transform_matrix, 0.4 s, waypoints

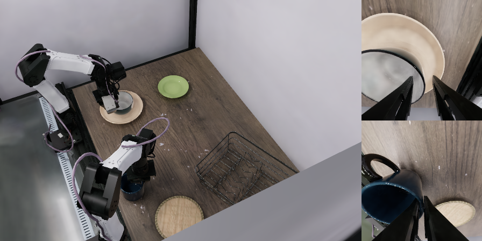R 182 -120 76, -1 -1 -100, 97 -26 -1, 7. L 198 308 61, 1 0 -100, -100 -1 -1, 36. Camera 38 -725 1232, 28 55 -79, 89 -45 0
right matrix: 0.257 0.966 -0.011 0.182 0.966 -0.257 -0.012 -0.120 -0.014 -0.007 -1.000 0.076; gripper: 0.007
left matrix: 0.011 -1.000 0.013 0.198 -1.000 -0.011 -0.002 0.308 0.002 -0.013 -1.000 0.061; gripper: 0.036

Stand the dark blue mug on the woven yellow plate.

right matrix: 0.264 0.964 0.007 0.185 0.964 -0.264 0.001 -0.119 0.002 0.006 -1.000 0.095; gripper: 0.000
left matrix: 0.005 -0.997 0.075 0.208 -1.000 -0.004 0.016 0.307 -0.016 -0.075 -0.997 0.150
